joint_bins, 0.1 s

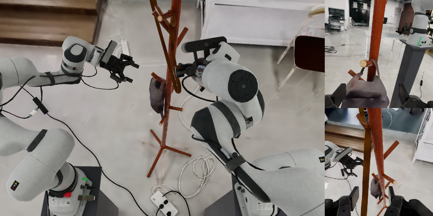R joints 12 -59 34 -146 20 134 18, 302 -68 1568, 65 24 -72, 28 -96 -6, 55. L joints -121 -79 114 -114 0 128 104, 503 141 1184, -30 -92 -27, -95 27 12, 89. Camera -234 25 2353, 43 -1 -90, 2 -100 2

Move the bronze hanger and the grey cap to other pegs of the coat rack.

129 129 129 128 128 129 129 157 124 128 130 132 126 126 132 254
